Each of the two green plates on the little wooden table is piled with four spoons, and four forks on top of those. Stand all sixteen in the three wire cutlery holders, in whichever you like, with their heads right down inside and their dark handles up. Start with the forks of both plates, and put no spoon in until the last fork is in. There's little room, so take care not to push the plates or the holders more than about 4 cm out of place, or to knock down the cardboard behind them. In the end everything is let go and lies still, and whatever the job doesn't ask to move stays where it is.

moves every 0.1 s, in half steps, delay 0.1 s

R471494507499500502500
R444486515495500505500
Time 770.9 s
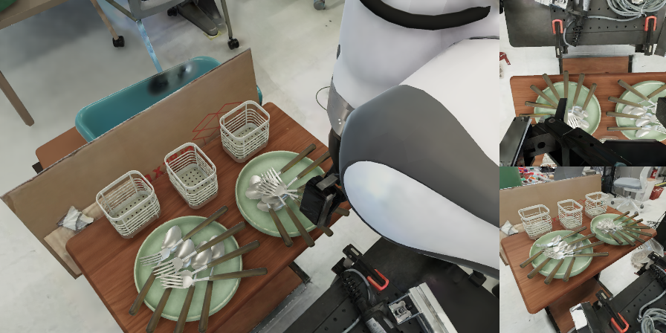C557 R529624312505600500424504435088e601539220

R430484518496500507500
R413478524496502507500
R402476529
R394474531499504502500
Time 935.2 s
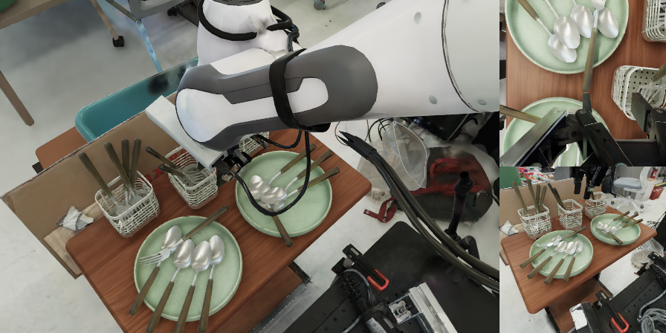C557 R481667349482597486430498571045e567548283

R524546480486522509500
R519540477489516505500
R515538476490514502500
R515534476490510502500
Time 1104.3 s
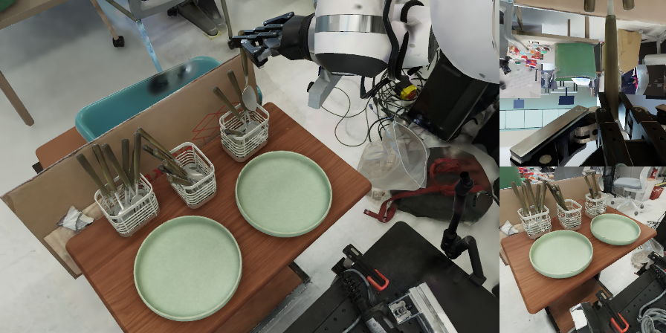C557 R493633404425543550445500417015e568546278

R503500495
R501500496
hold
hold
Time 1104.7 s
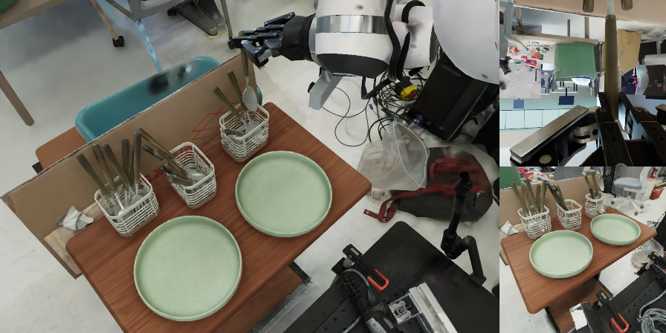C557 R493633403425544550445500417015e568545278

hold
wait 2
R496530501501500504490
R492560500503500505490
R492572502
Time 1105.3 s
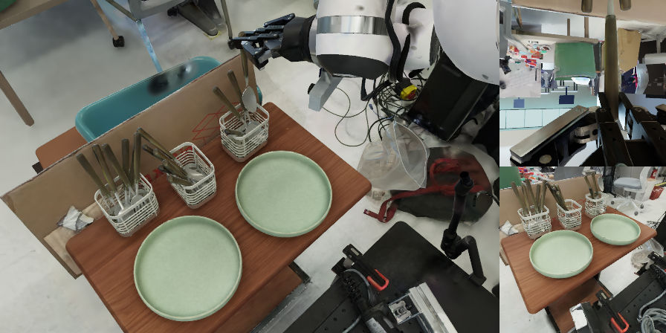C557 R493634403424542550445499417015e568545278

R501582506
R506576509
R511564510
R509552510
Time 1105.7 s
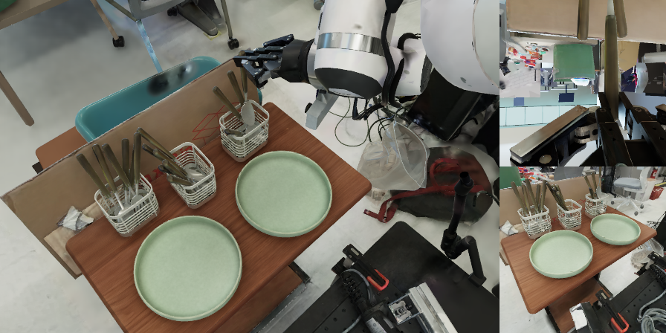C557 R493644401424541550445499417015e567547281

R507544511
R502538510
R500534510
R500534510
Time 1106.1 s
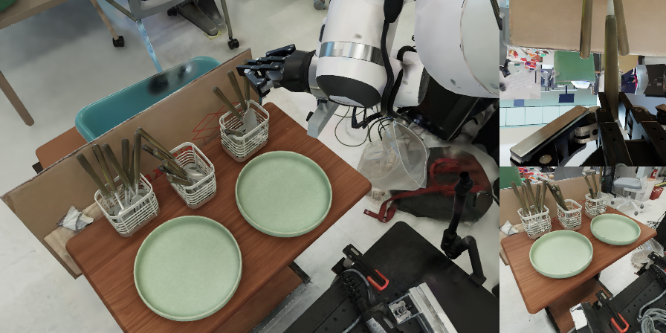C557 R494649401424541550445499417015e566549284

R500528510
R502528508
R503526505
R503526503
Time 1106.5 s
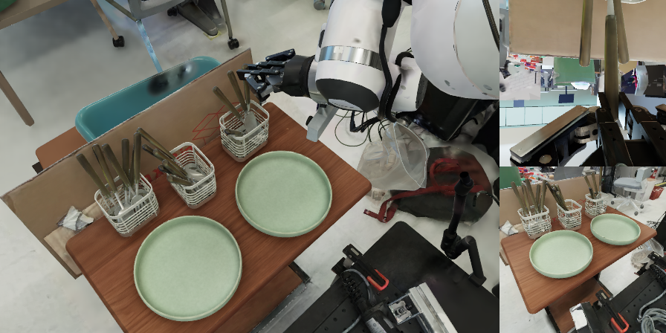C557 R494651401424541550445499417015e566550285

R503524505
R502520508
R500516508
R500514510
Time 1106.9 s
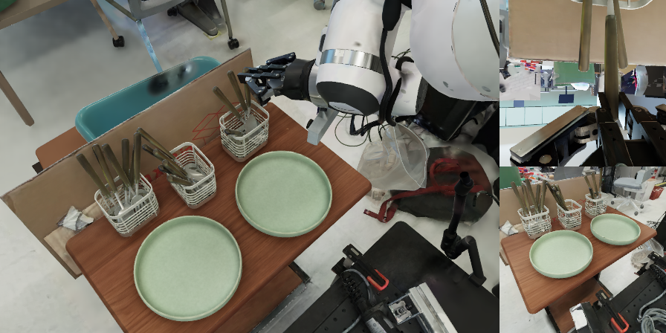C557 R495653400424541550445499417015e566550285

R500514510
R500514510
R500512510
R500508510
R498502511
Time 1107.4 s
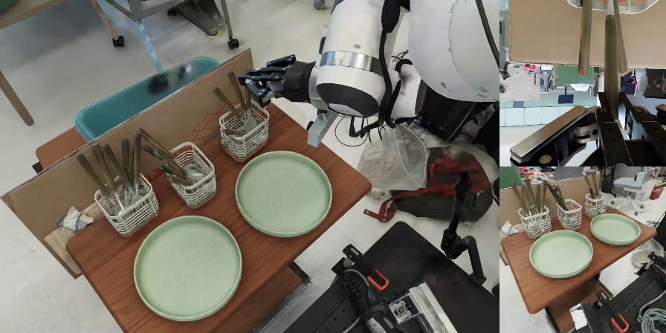C557 R495654400424541550445499416015e565550286

R498498511
R497498507
R499498502
hold
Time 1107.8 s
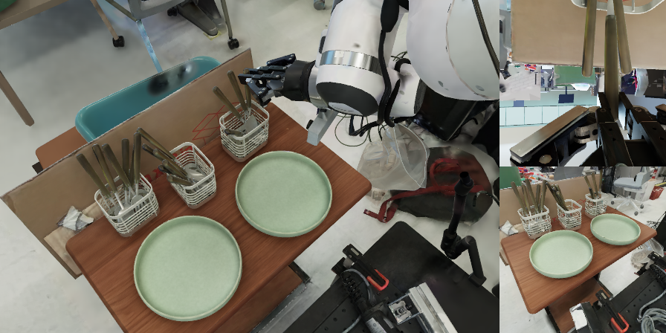C557 R495654402424541550445500416015e565551286

hold
hold
R500500498500500500516
R500500498500500500516
R500498498500500500516
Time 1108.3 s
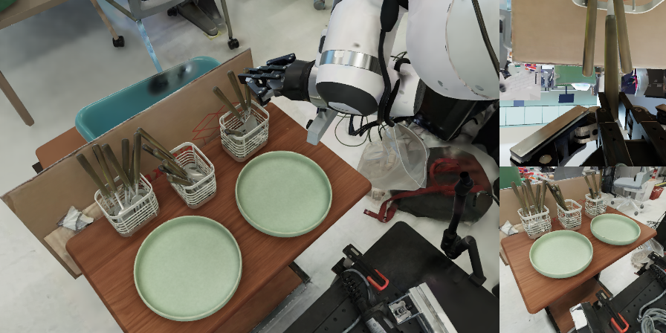C557 R495654402424541550445500417019e565551287

R501496498500500500507
R512476491
R523454484
R535424473
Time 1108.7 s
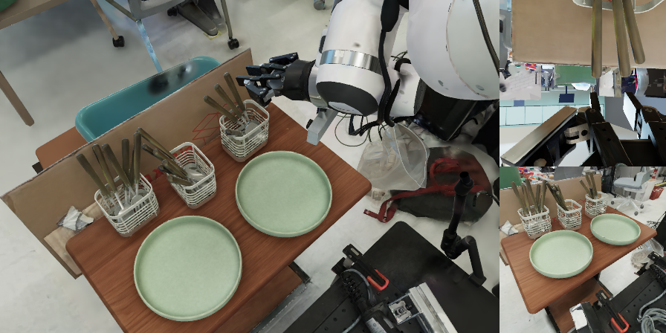C557 R495654402424541551445500417031e566551286

R544400461
R544396453496500499540
R542402451494500499540
R536422453491500498537
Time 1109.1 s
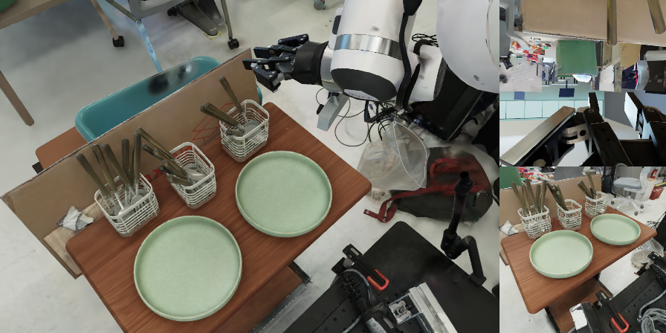C557 R499641402423538551445502417038e569546280

R531442456491500498527
R524470464491500498518
R519488469491502498509
R517500476491502498500
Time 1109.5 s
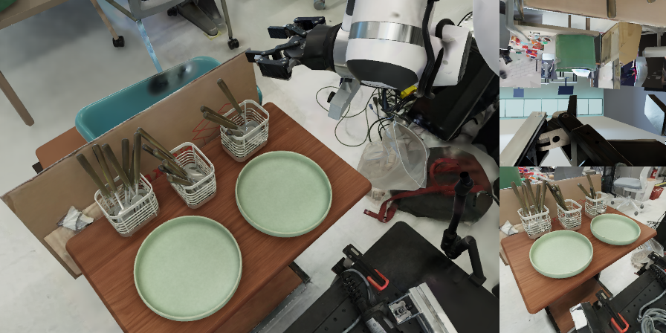C557 R501631399423538551445502416070e572542273

R515504478491502498500
R514504480493502497500
R514502480493500497500
R512498483493500497500
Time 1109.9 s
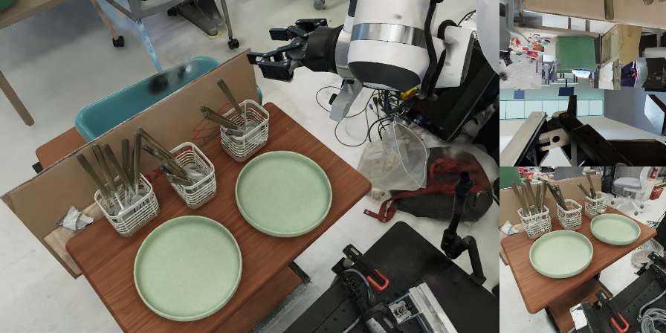C557 R502632398423539551445501416070e572542272

R507496486
R502496491
R497498495
R495502497
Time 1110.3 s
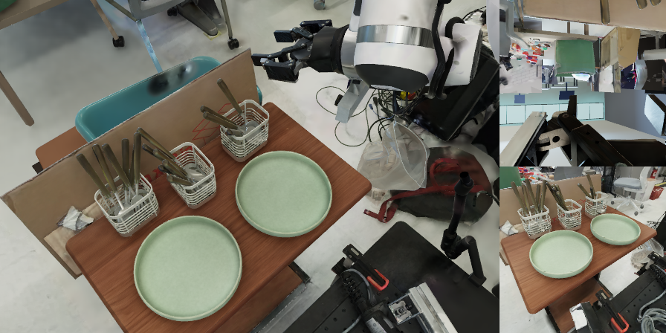C557 R504631396424541550445499417070e573541271

R496504501
R499504502
R501502504
R501502504
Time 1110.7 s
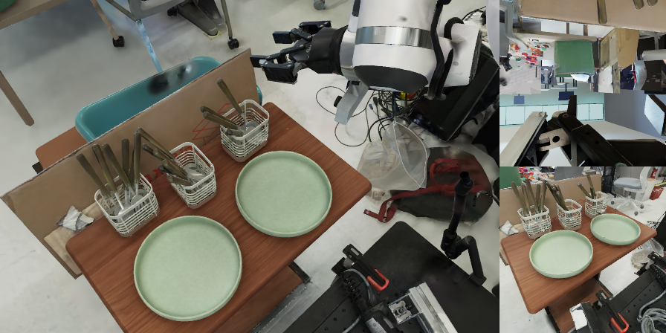C557 R503631395424541550445499416070e573541270

R499502504
R499502504
R499502504
R499502504
R499502504
R499502504
R499502504
R499502504
R499502504
R499500504
R499500504
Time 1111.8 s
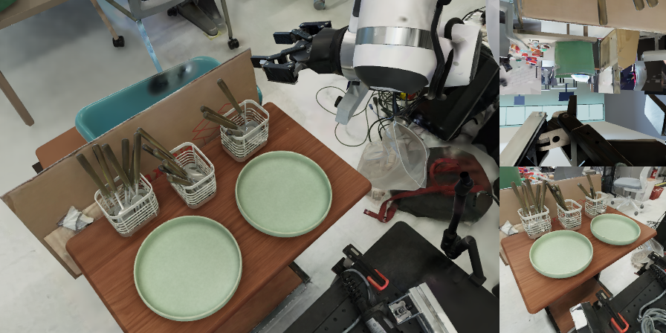C557 R504632395424541550445499416070e573541270

R499498504
R499498504
hold
hold
hold
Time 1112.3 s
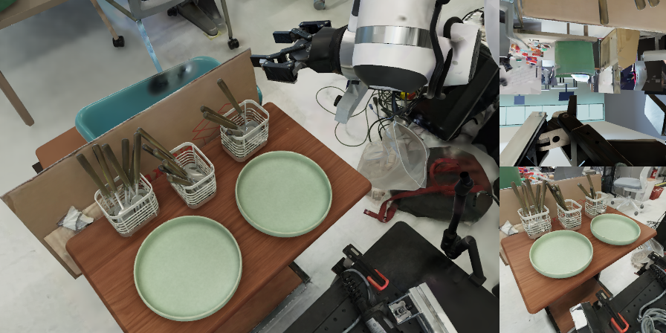C557 R503632396424541550445499416070e573541271

hold
hold
hold
hold
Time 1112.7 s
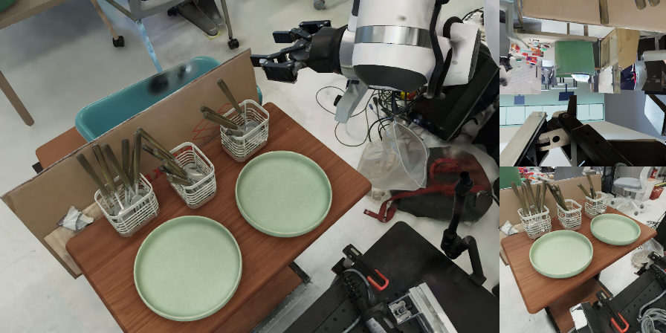C557 R503632396424541550445499417070e573541271

hold
hold
hold
hold
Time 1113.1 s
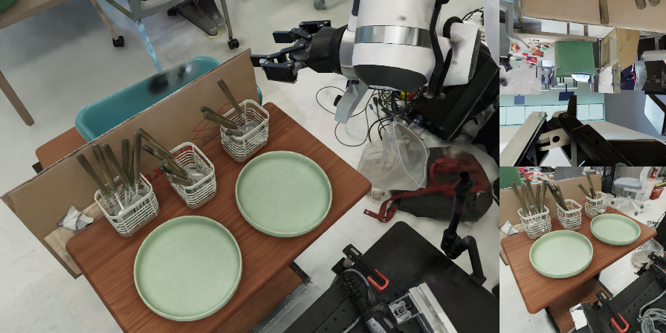C557 R503632396424541550445499417070e573541271

hold
hold
hold
hold
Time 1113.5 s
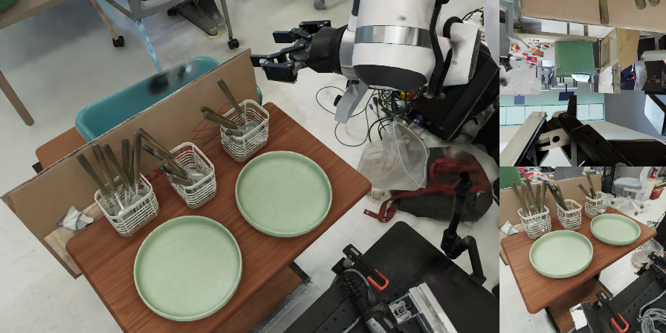C557 R503632396424541550445499417070e573541271

done
